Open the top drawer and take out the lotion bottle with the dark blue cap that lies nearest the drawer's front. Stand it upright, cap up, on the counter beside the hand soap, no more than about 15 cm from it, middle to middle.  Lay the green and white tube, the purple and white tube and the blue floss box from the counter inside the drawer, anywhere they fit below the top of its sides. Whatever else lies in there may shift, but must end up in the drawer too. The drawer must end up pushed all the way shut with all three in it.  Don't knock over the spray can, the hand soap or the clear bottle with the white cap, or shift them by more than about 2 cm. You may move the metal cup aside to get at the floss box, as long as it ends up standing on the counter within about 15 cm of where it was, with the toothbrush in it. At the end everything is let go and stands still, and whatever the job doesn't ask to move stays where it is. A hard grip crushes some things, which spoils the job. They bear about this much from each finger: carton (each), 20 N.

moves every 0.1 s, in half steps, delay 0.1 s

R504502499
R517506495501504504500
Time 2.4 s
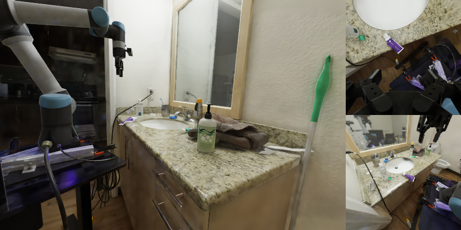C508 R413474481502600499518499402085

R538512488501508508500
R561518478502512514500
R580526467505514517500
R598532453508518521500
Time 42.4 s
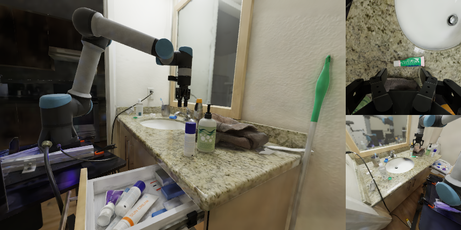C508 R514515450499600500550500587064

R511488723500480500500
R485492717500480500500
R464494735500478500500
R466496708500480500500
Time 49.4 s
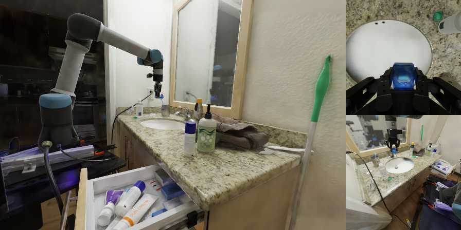C508 R469504526500600500463500593039

R502496498
hold
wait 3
R507500493
R525504469
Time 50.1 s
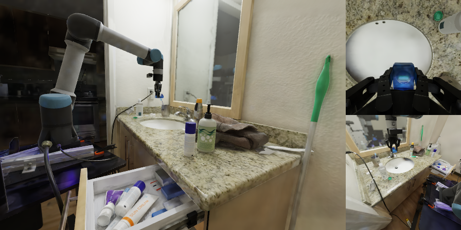C508 R469504526500600500463500593039

R552510435
R578516396500502500490
R596520360
R607526324
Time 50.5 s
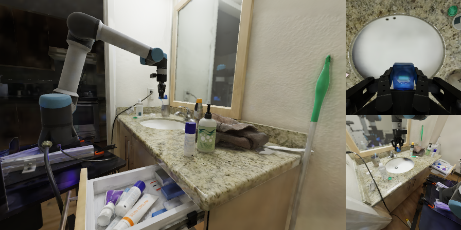C508 R481506509500600500464500593039

R607530292500502500490
R601532264
R585534241
R563536222500502500490
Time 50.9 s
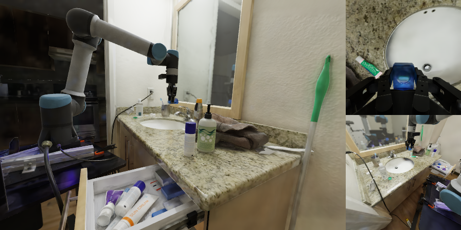C508 R500512468500600500465500594039

R537538210
R510536206500504500490
R482536211
R456536221
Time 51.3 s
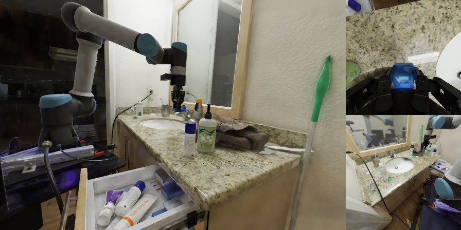C508 R504519414500600500467500594039

R435536241500502500490
R418532264
R406530290
R403526321500502500490
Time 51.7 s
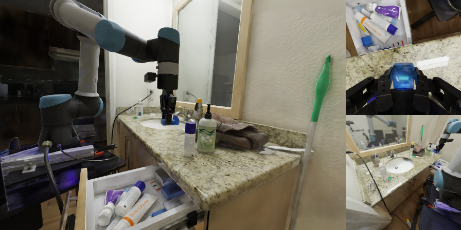C508 R490525369500600500467500595039

R407524353
R418520386
R436514417
R462508452
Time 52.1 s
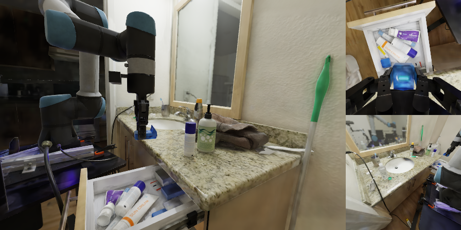C508 R475528346500600500468500595039

R485504480
R495502497
hold
hold
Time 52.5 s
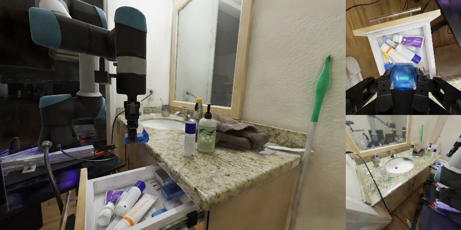C508 R473529344500600500468500595039

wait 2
R510524500500498502490
R529580505500488502490
R551646516500476500490
R558688529500470500490
R547684539500470500490
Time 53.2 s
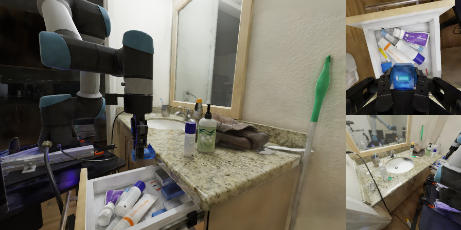C508 R480549345500600500458500591039

R528634536500478502490
R512566522500488502490
R504520510
R499506504
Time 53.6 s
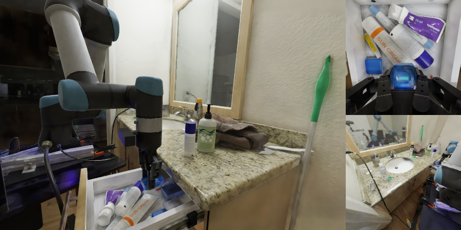C508 R484566349500600500449500586039

R499504504
R501504504
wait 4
R504512501
R509522505
